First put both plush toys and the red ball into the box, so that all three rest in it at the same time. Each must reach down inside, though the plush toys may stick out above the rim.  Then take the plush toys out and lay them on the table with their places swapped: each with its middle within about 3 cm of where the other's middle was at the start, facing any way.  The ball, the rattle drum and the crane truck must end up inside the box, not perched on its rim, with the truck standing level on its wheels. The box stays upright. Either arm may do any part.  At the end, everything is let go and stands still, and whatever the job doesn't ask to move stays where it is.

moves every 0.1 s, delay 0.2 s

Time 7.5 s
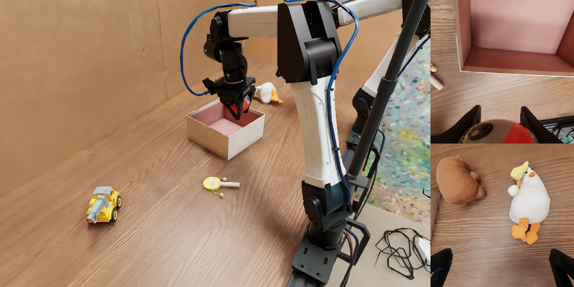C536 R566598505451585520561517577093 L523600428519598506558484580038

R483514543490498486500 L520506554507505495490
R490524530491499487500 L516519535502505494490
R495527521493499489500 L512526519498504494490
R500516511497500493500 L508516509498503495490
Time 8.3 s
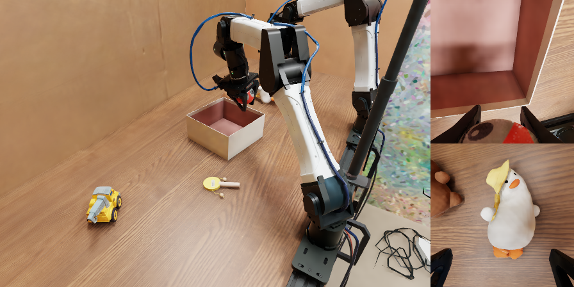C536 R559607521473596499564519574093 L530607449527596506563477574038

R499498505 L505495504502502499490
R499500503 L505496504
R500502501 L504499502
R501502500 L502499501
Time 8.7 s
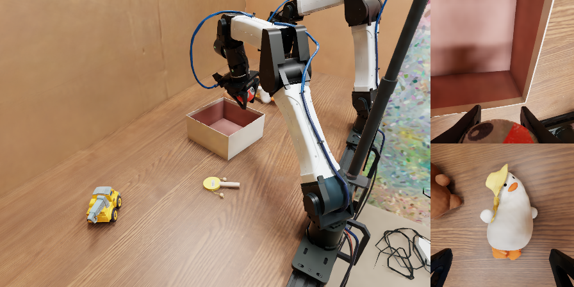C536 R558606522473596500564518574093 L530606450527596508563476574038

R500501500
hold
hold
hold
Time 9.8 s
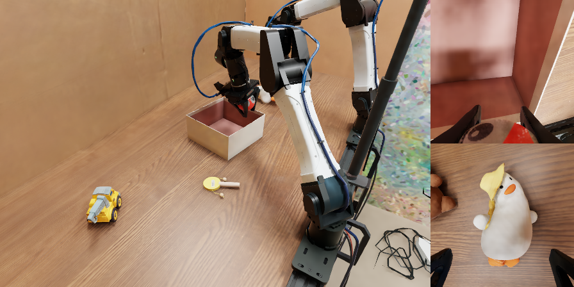C536 R558612523474597499564518575093 L531615450529596506564476573037

R502532491498499498500 L500529493
R502528490 L500525494
R501517493499499499494 L500523493
R499507495499500499494 L500521493
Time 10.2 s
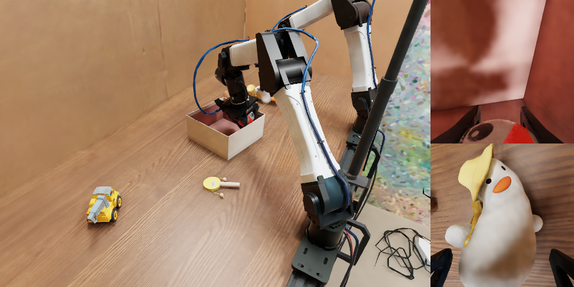C536 R558624523476597497564518574093 L532629449529596506564476573037

R499503496499500499490 L499510496499498500514
R499503496499500500493 L498502498
R498503496499499500490 L498500498499498500506
R498503496499500500493 L497500500
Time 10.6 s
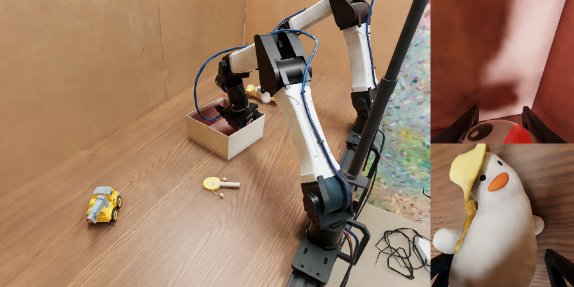C536 R558626523476597497564518574083 L532633449529596507564476573045

R498503496 L497500500
R498502496 L497500500
R498502496 L497500499
R498502496 L497500499
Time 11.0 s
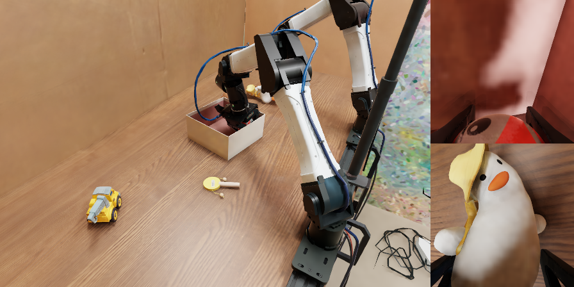C536 R558626523476597497564518574075 L532633449529596507564476573048

R499502496500499500460 L498500499500498501505
R500502497500500500460 L498501500500499501505
R501502498499500500460 L499500499
R501502498499500500460
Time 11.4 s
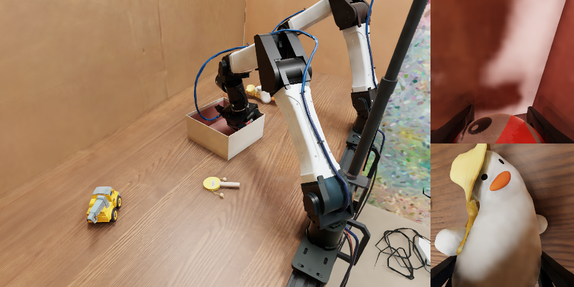C536 R558626522476597497564518575064 L532633449529596507564476573051

R501502498499500500460
R501502498
R501502498 L499500498500500500507
R501501498 L499501498500500500507
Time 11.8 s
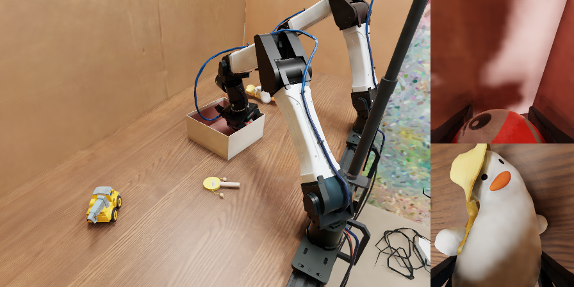C536 R558626522476597497564518575064 L532633449529596507563476574052

R501501498
R501501498
hold
hold
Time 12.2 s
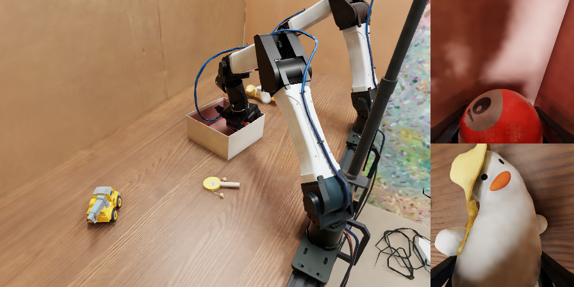C536 R558626522476597497564518575064 L532634449529596507563476574059

R500483500501500501490 L500498501500500501507
R499465501502500502490 L500498501500500501507
R496440498504500503490 L497482502501500501507
R490418500508500505490 L493466503503500501505
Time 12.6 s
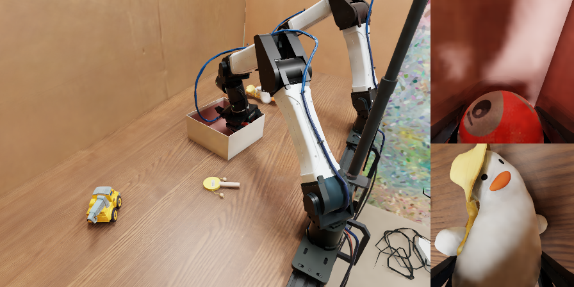C536 R558626521477597495564519575064 L532634449529596506563476574064

R472408489512501510490 L490440503505499505505
R460411474514501512490 L485418505509497510500
R455437451511501509490 L479411486510495515500
R454459441508503507490 L474415468510494518500
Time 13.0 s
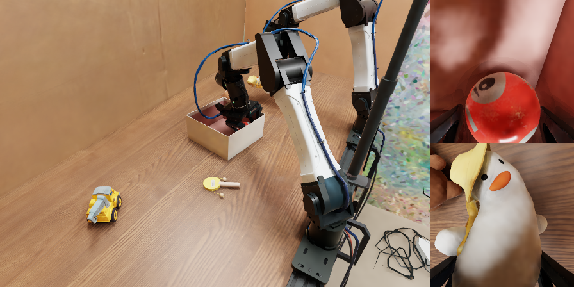C536 R556609515477597494563520575064 L532627446529596503563478575071

R457472437506505506490 L467434444507492519507
R459475437506507505490 L461455431505492519507
R455473440507508506490 L458470425503492519508
R450471443508509507490 L458472424503494519505
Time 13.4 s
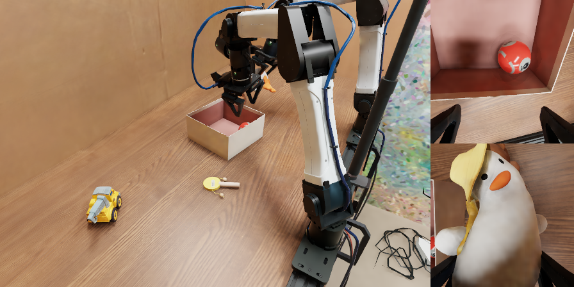C536 R540600491472596496558520579064 L525602436513598516561480576076

R451469444507510507490 L460471424503496520506
R449466445508510508490 L461469425504497520505
R450471444507510507490 L462470425503498520507
R451475443507510506490 L463472426502499520505
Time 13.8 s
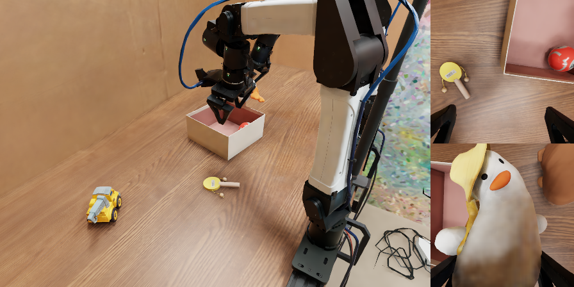C536 R525596466469595499557519580064 L511592411492597521555486582085

R454486452507510507490 L469488437500500517500
R457495461506509509490 L474503448499502514500
R471508481506509508490 L485520469498503509500
R480513495506508507490 L492527483498503506500
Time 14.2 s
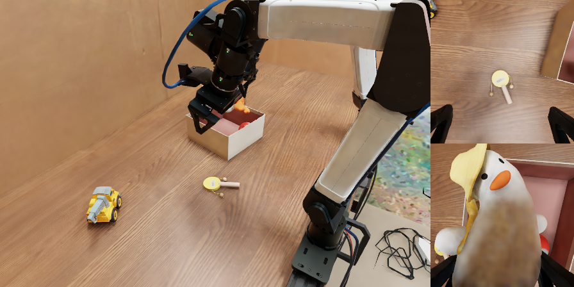C536 R511594443468595503558517580064 L498585387471592526550492586090

R490506506505507505490 L499519494498504503500
R496501509505505503490 L501507496498503501500
R495494508504504504490 L499498498
R494492507504503504490 L498496498
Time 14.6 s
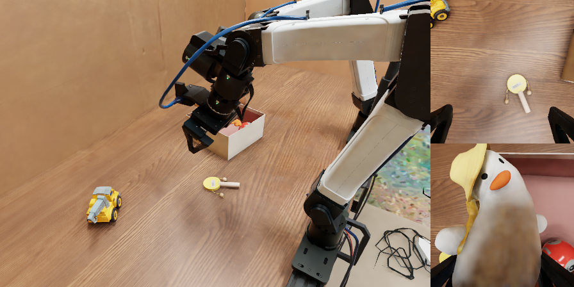C536 R507600438465593506561518577064 L496593382466591525551495586090

R494490506504502504490 L498496498
R494490506504502504490 L498496498
R494490505503502504490 L499497499
R495491503502501503490 L499497499
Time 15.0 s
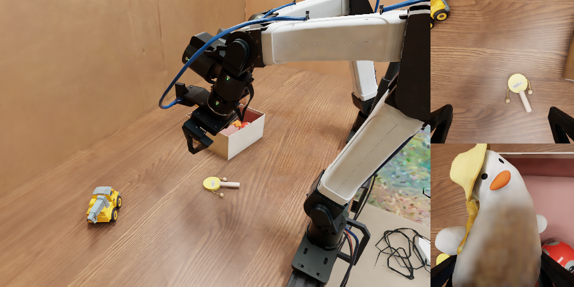C536 R507601439465593508562517577063 L496593382466591525552496585090

R496492501 L499498500
R496492500
R497492499
R498494499
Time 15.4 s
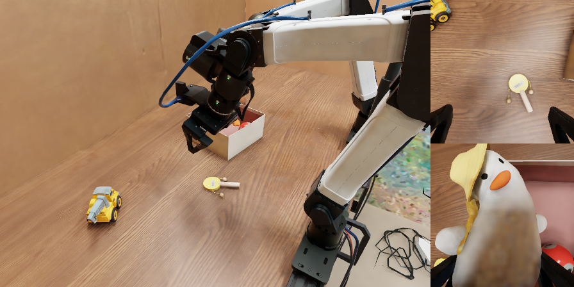C536 R506600440464593511563515576063 L496592381466591525553497585090

R499496498
R500497499
R500497499
hold
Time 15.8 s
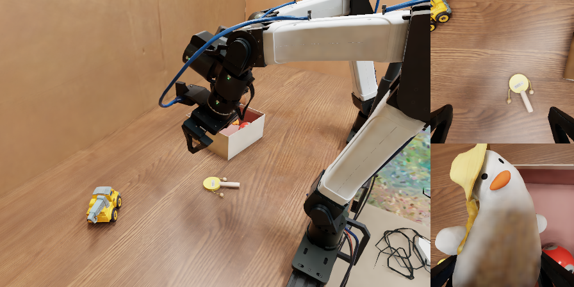C536 R505599440463592511562516576063 L496592381466591525553497585090

hold
R496508497498501499490
R492517495496502499490
R494534499493503495490
R499552503491503489490
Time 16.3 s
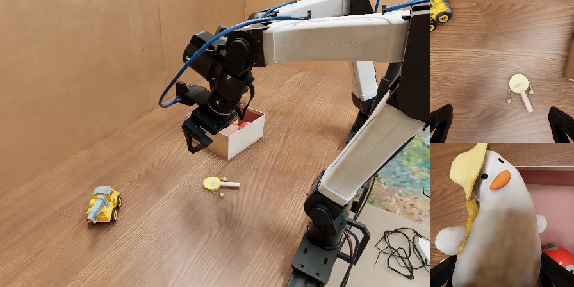C536 R504598440462592511563517576063 L496592381466591525553497585090

R503561504489502486490
R503560504488502486490
R503555502489501489490
R504550499491501491490
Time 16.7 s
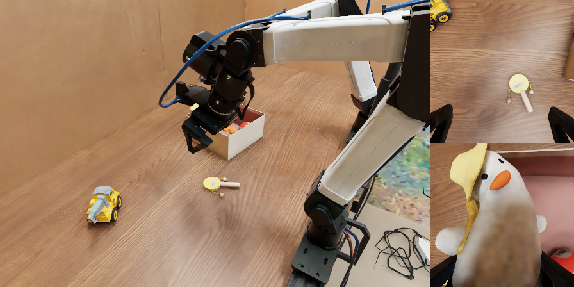C536 R503609440468595506565517574063 L496592381466591525553497585090

R505545499494501493490
R509545501495501493490
R511539502496501493514
R512532502497501493514
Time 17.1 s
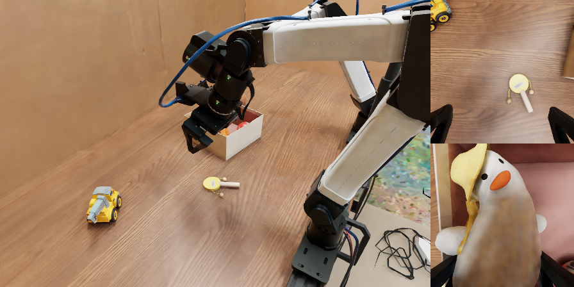C536 R501618440471596501566519573063 L496592381466591525553497585090

R511525502497501493512
R511523503497501494500
R511523503497501494500
R511523503498501493500
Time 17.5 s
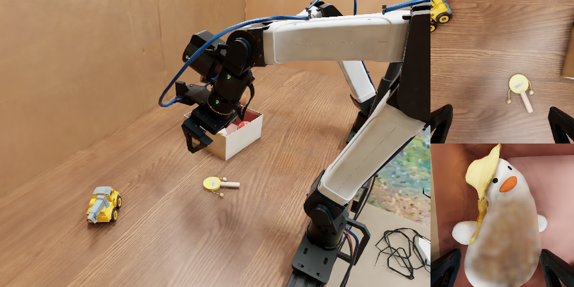C536 R501621439472596500566520573076 L495592381465590525553497585090

R510519503498501494500
R507513502499501496500
R504484502499500500507
R500459501500499503507
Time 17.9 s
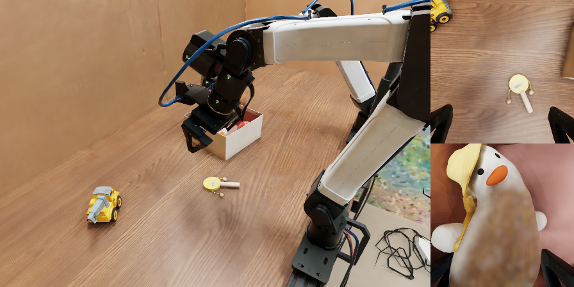C536 R503626439476597498567519572076 L495592381465590525553497585090

R502440510502495502500
R497421518503491504500
R497426539504487504500
R499440556505483502500
